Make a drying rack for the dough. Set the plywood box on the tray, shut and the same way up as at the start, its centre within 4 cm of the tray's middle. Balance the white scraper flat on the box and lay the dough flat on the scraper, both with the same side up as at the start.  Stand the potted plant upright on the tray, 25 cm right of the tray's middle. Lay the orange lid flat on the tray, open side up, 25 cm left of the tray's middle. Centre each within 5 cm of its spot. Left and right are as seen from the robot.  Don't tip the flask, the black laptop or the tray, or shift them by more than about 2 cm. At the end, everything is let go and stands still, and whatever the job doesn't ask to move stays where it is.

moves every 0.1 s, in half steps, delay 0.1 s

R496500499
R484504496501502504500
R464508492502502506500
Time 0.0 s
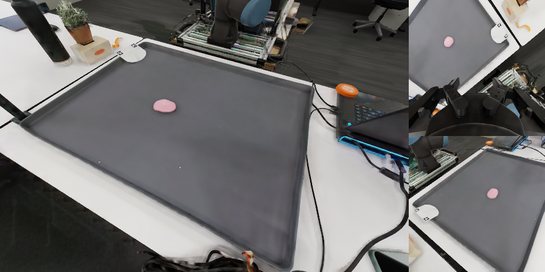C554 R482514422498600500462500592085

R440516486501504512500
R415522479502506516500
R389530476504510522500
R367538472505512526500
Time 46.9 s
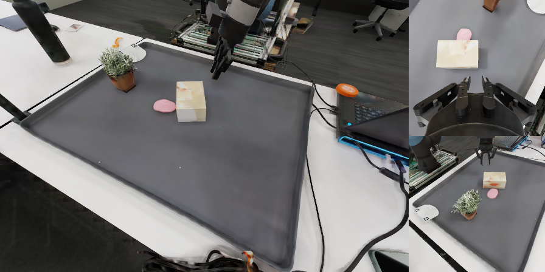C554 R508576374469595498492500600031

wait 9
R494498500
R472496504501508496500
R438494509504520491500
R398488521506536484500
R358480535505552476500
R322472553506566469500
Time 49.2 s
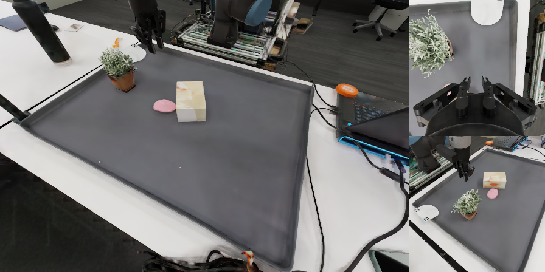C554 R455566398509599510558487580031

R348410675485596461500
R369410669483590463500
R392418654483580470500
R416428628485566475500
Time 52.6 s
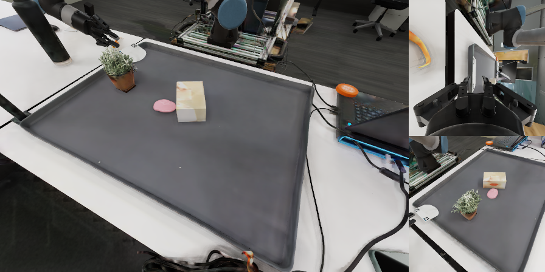C554 R402584444589541480538409483031

R502508501
R502508501
R502504501
hold
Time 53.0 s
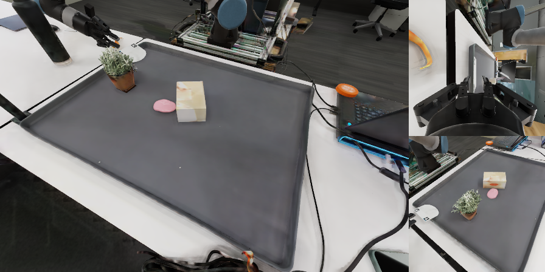C554 R402585444589540480537409483031

hold
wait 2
R515506496
R543520490
R559524487
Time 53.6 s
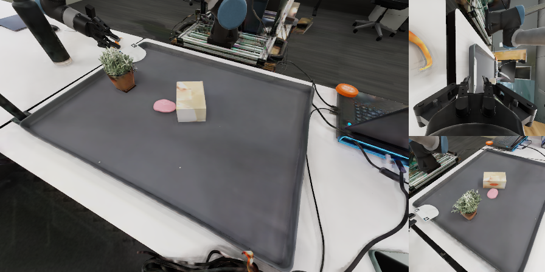C554 R403586444590539479536408483031

R551520488
R538512489
R523504491
R510498493
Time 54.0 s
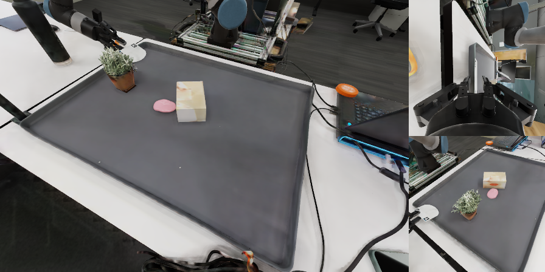C554 R409589444590539479536408483031

R505496494
R502494493
R501494496
R499496496
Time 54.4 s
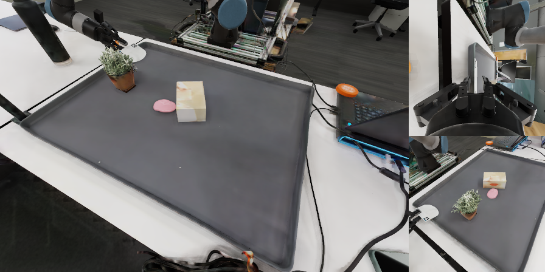C554 R410589443590539479536408483031

hold
hold
hold
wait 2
R498500501500500500469
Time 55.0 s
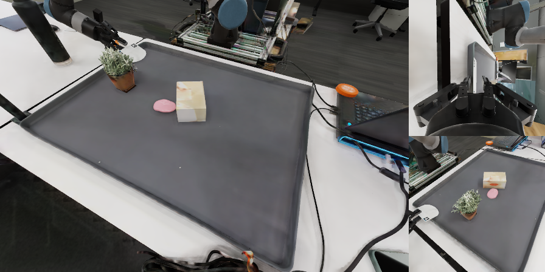C554 R410589443589540480537409483031

R500500500500500500469
R501500502500500500469
hold
R501502502500500500481
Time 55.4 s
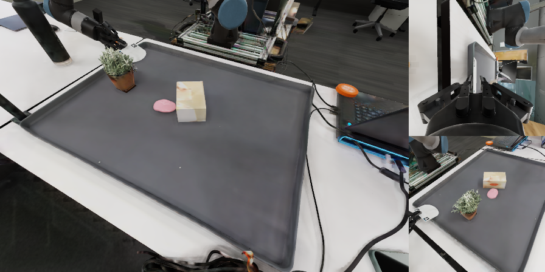C554 R409589443589540480537409483020

R501502502500500500494
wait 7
R500488500
R500476500
R500464500
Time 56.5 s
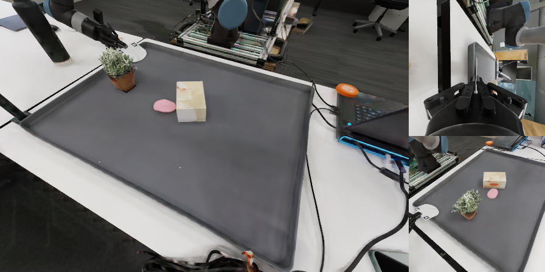C554 R410589443589540480537409483003

R500454500
R498456501
R498466499
R498476499
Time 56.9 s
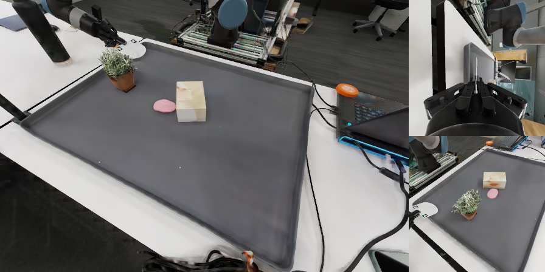C554 R410585443590540480536408483003

R498486499
R498490499
R496494499
R496494499
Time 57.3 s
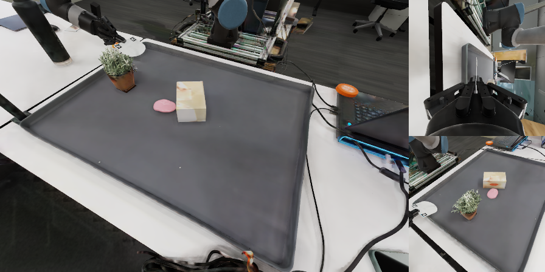C554 R410583443590540480536408483003

R498496499
hold
hold
hold
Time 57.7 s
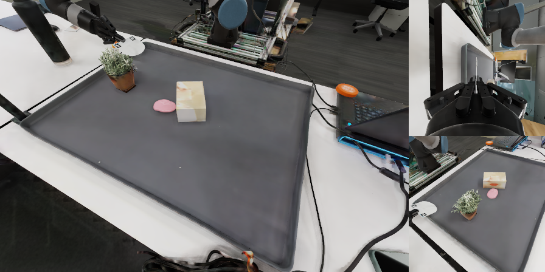C554 R410582443589540480537409483003

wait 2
R509480487499500502497
R529426454494502508497
R561360414488502516497
R596304379483502521497
R587332396485502519497
R603330394483502520497
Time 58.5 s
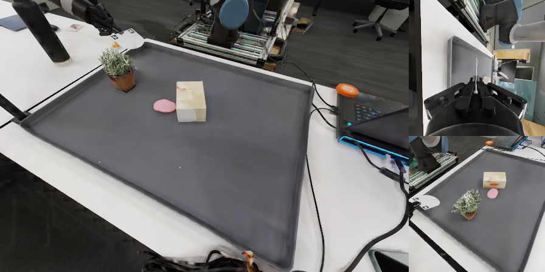C554 R413572437587543477541410485003

R592364415486502517497
R570402438489500512497
R549438461494500508497
R529468477
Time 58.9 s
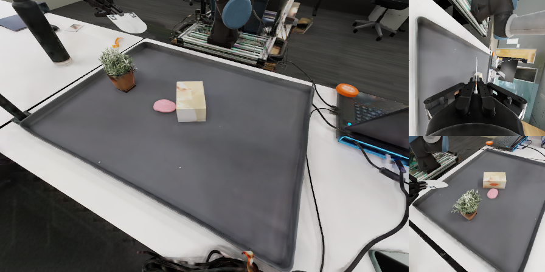C554 R425551424583549473548413491003

R516486489
R509494493
R505498496
R503500497
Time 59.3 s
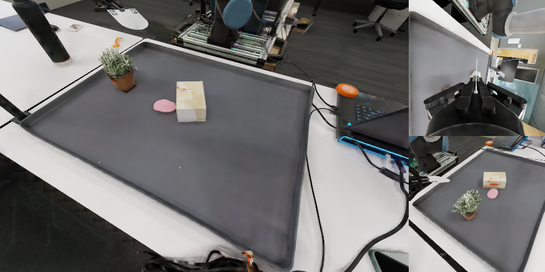C554 R427548422582550473550414491003

hold
hold
hold
R502504487500496500497
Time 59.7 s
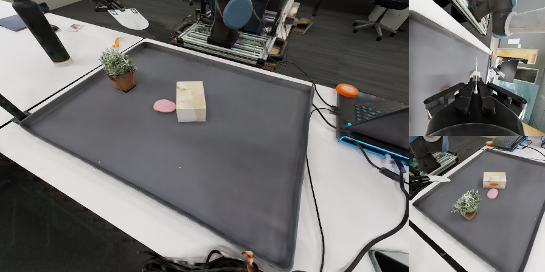C554 R428548422582550473550414492003

R513506451502484501497
R530512396503468503497
R557520336506448507497
R591528280509432510497
R580524315507442510497
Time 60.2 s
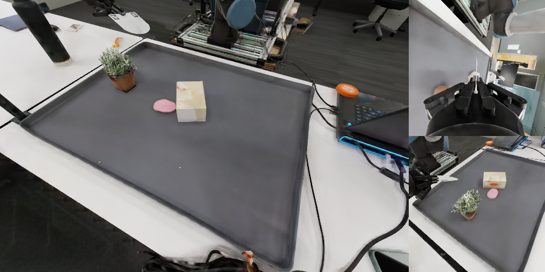C554 R430548414584551480551414495003

R611528291508436512497
R636532284508432512497
R614526330505446511497
R633530326505444511497
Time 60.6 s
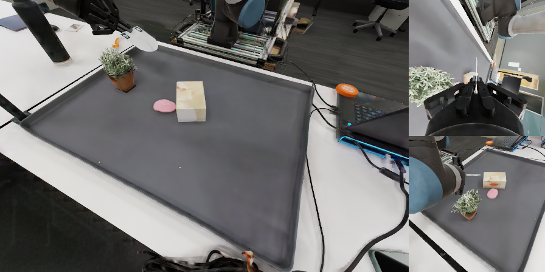C554 R444551386583556508555417508003

R633528345503448512497
R617526373503456510497
R587520411502468506497
R553514445501480504497
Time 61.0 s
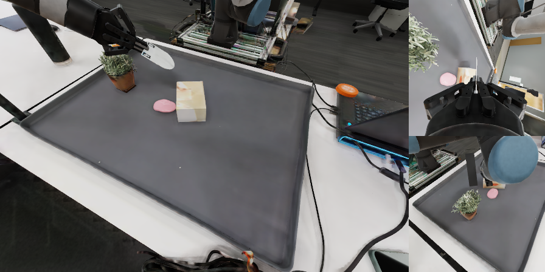C554 R457554369577559524556419518003

R527510471501490502497
R511506487
R502506493
R499506496
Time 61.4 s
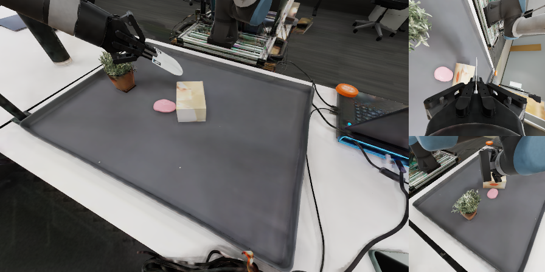C554 R464555362574560530555420522003

R498504499
R498504501
R498502501
hold
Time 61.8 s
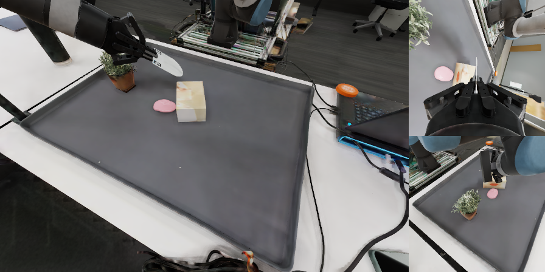C554 R464555362574560531555420522003

R510522493506502492497
R536568473519508474497
R563612457533514457497
R572624452539516454497
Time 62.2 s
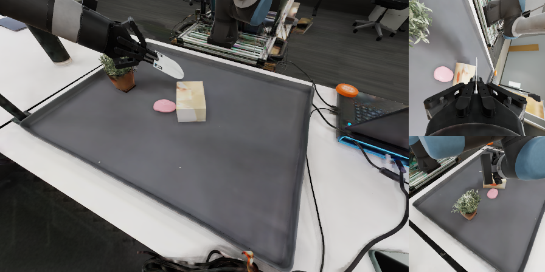C554 R466559361576556532553417519003

R560600462531514462497
R541566476522510475497
R525536487513506486497
R512516492507504494497
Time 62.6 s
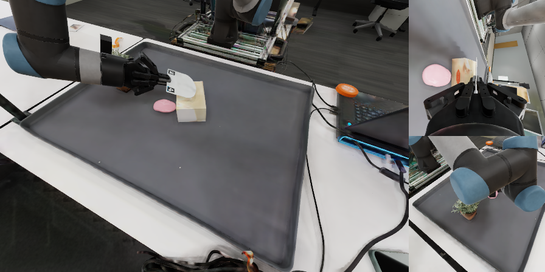C554 R473571356586539534539408505003

R507506496
R503500497
R504498499
hold
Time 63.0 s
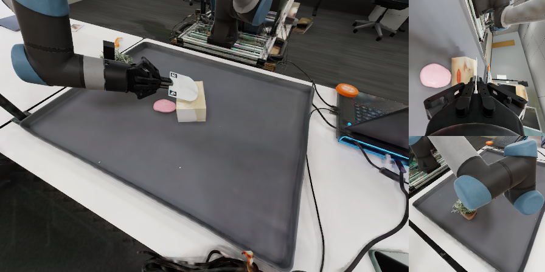C554 R474573356587536533538407503003

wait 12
R498508501
R498516501
R498518501
R500518500
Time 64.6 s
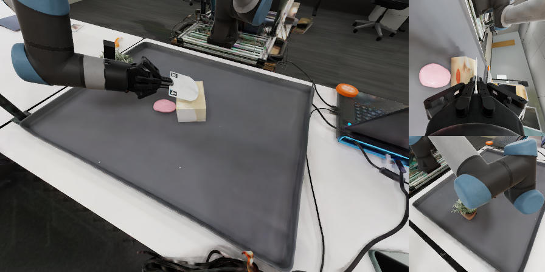C554 R474573356587536533538407503003

R498522501499500498515
R498526501499500498515
R498526501499500498515
R498526501501500498515
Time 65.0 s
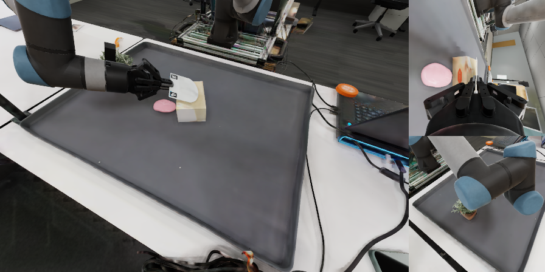C554 R474574355587537533538408503003

R498526501501500498507
R498526501
R498522501
R496522501
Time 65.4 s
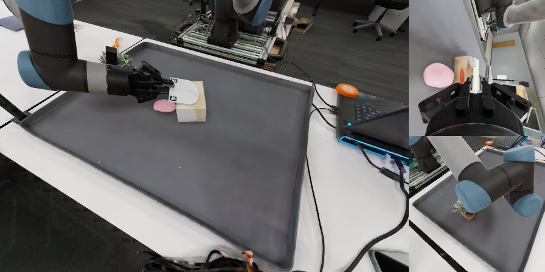C554 R474576355587536533537407504018

R496522501
R496520501
R496520501
R496520501
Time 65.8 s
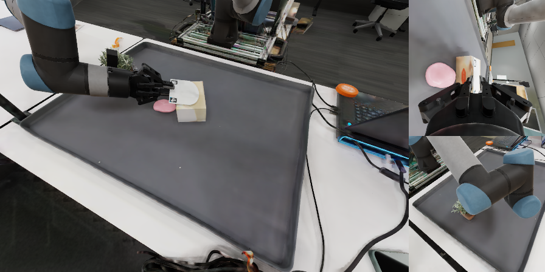C554 R474578355587536533537407504018

R496518501
R498518501
R498518501
R499518502
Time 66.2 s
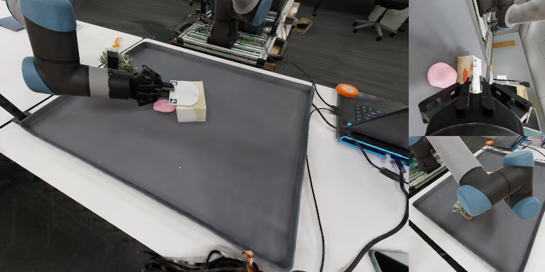C554 R473579355587536533537407504018

R499518502
R499518502
R499518502
R499518502
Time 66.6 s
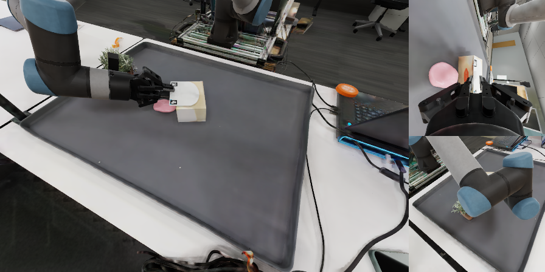C554 R473580355587536533537407504018

R501514502502500499508
R502510501502500499508
R502508501502500499508
R502508501502500499508
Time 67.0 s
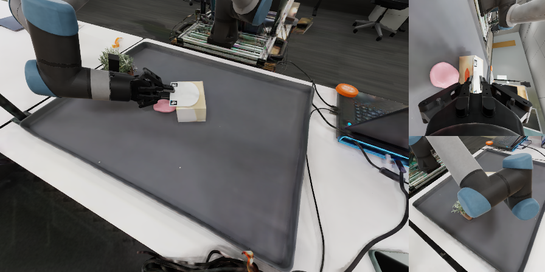C554 R473581355587537533538407504021

R502508501
R501506502
R501506502
R501506502
R501504502
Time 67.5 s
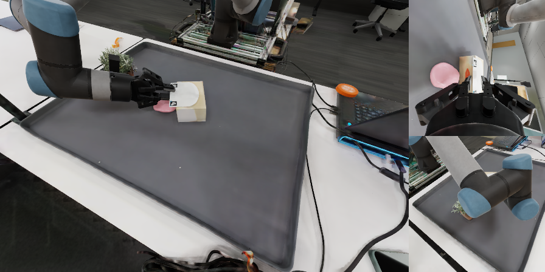C554 R473581355587537533538407503026

hold
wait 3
R488498495
R476498490
R467496487
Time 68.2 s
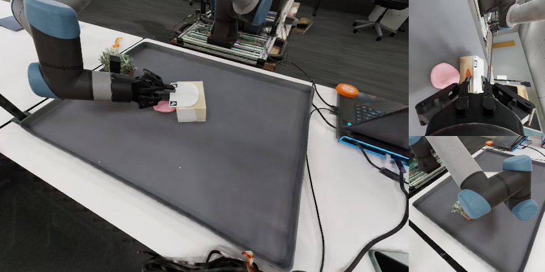C554 R473582355587536534537407503026

R458494485
R454494484
R452494485
R459494487
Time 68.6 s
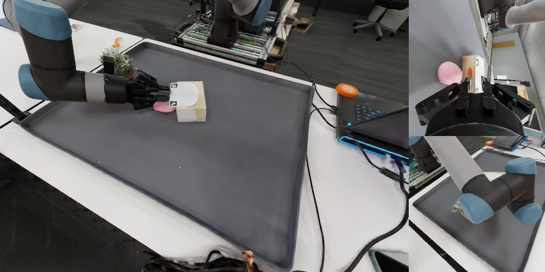C554 R470582354587536534537407503026

R471484492500502500540
R480472495500502500540
R487462498500502500540
R491458498498502501540
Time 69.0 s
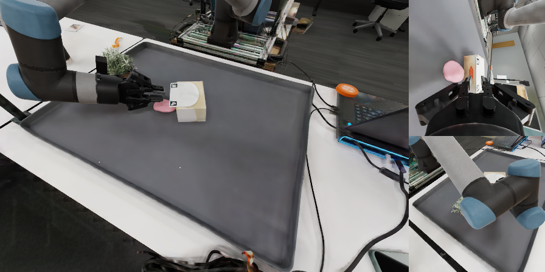C554 R466581352587536534537407503026

R494452500498500501538
R494448500498500501524
R494442500498500501510
R494444500498502501509
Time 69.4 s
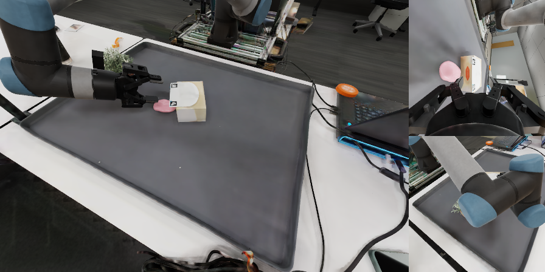C554 R466576352587535534537407503069

R494454500
R494466500
R494476500
R494482500
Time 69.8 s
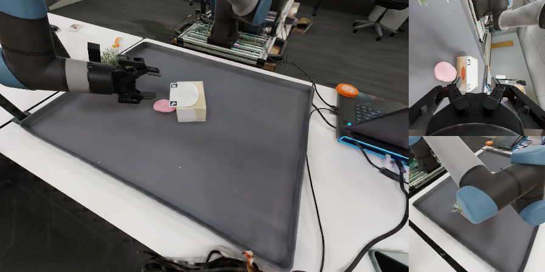C554 R466572352587535534536407502075

R496486499
R496490499
R498496499
hold
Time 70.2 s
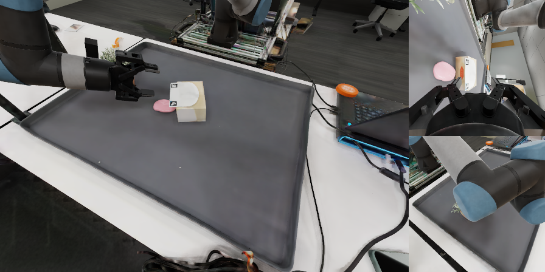C554 R465570352587536533537407503075

hold
hold
R502504499
R502504499
R502504499
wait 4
R500504500498498501500
R501510502487492504500
R501518502471486508500
R499524502453476511500
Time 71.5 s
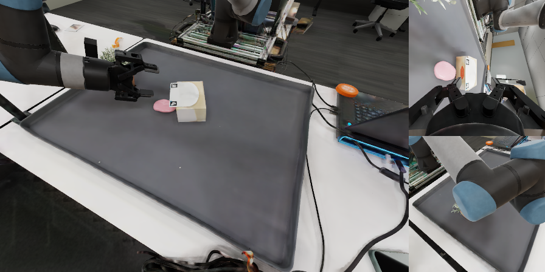C554 R465570352587537533537407505075

R497528503436466516500
R495532504423456520500
R492534502411448523500
R492532502406440527500
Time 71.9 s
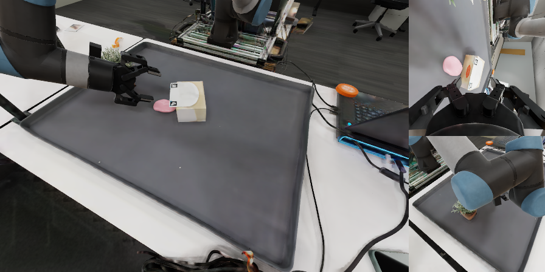C554 R465575353580550533540414531075

R492528502404434530500
R490524503405428531500
R492516502412428534500
R492510502420430533500
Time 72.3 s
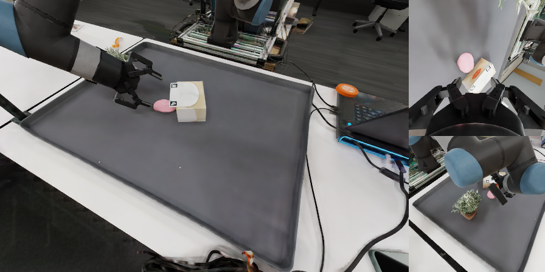C554 R464579353568568529537435567075

R494504502432436532500
R494498502446446528500
R497496503460460522500
R499494502475474513500
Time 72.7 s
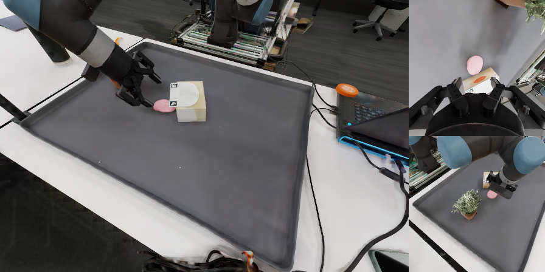C554 R462581353549585520519467593075

R501492502486484508500
R501492502491492505500
R501492502497496503500
R500492500
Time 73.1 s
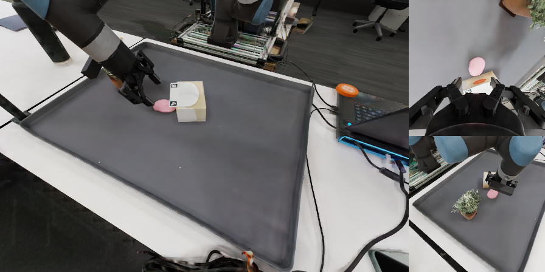C554 R462581353544588517512476596075

R500494500
R500494500
hold
hold
